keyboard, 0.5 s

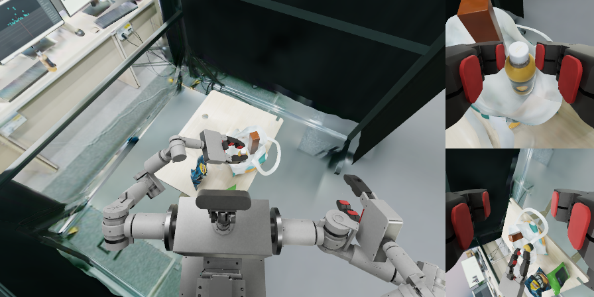R 511 936 291, 5 63 77, -6 77 -63, 106. L 107 1190 609, 75 64 19, 15 11 -98, 56. Camera 1346, -1 88 47, 100 1 0

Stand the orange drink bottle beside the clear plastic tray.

L> d1 x47
